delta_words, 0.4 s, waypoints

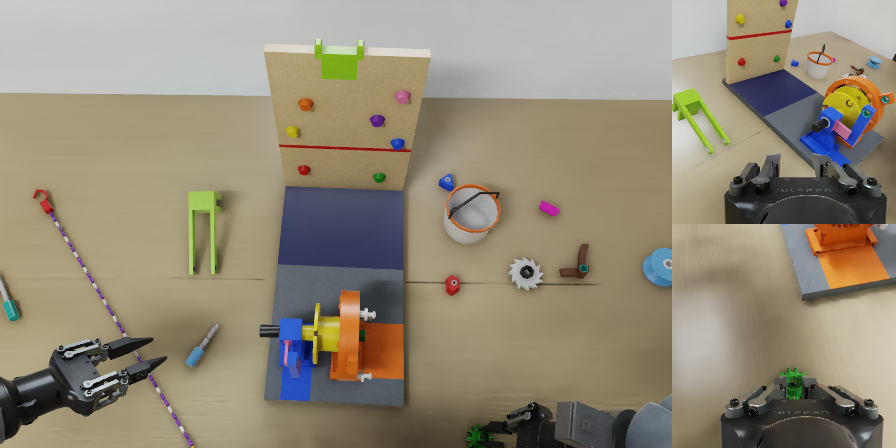R 216 888 88, -49 86 12, 26 1 97, 16. L -246 744 181, 68 56 48, 67 -20 -72, 36. Camera 913, 0 90 45, 100 0 0

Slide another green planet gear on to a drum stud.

R right 1 up 50 near 1 tipaway 0 close 16 L right 0 tipaway 0 close 1
